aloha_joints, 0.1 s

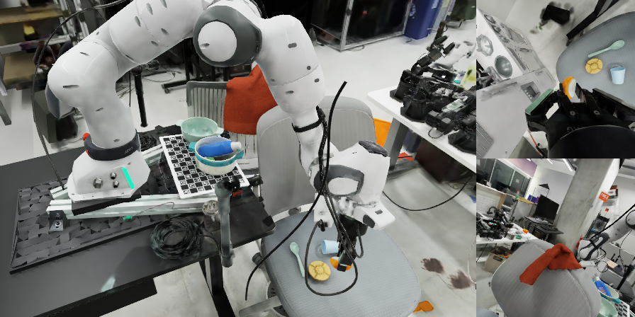R joints -29 58 -6 -97 -17 151 17, 497 -384 48, -16 -18 -97, 53 81 -24, 35. Camera 46 -797 849, 27 73 -63, 94 -35 0
[-0.502, 1.006, -0.113, -1.687, -0.303, 2.640, 0.290, 0.39]

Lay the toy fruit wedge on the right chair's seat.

[-0.509, 1.318, -0.121, -1.396, -0.251, 2.676, 0.369, 0.00]
